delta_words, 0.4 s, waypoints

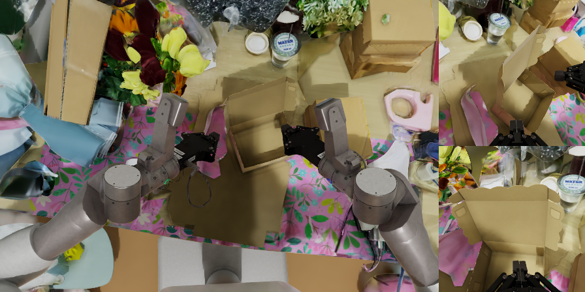R 148 817 242, -49 59 65, 86 20 47, 0. L -9 791 216, 62 58 53, 77 -35 -53, 0. Camera 973, 0 97 24, 100 0 0

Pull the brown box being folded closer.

R left 1 down 37 near 16 ccw 4 tipright 5 L right 64 down 49 near 11 cw 1 tipleft 12
